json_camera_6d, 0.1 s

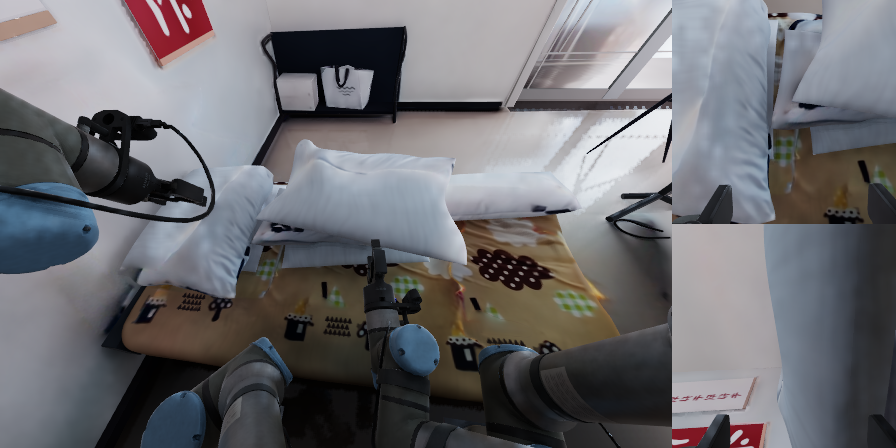R 104 69 647, -1 -80 60, 0 60 80, 87. L -322 -48 493, 9 17 98, 99 4 -10, 88. Camera 907, -5 -63 -78
{"right": {"position": [0.104, 0.069, 0.647], "rotation": [1.000, -0.005, 0.010, -0.005, 0.600, 0.800], "gripper": 0.087}, "left": {"position": [-0.322, -0.048, 0.493], "rotation": [0.052, -0.985, 0.165, 0.995, 0.036, -0.098], "gripper": 0.088}}

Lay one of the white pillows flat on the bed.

{"right": {"position": [0.100, 0.075, 0.657], "rotation": [1.000, -0.015, -0.003, 0.011, 0.608, 0.794], "gripper": 0.088}, "left": {"position": [-0.322, -0.048, 0.493], "rotation": [0.052, -0.985, 0.165, 0.995, 0.036, -0.098], "gripper": 0.088}}
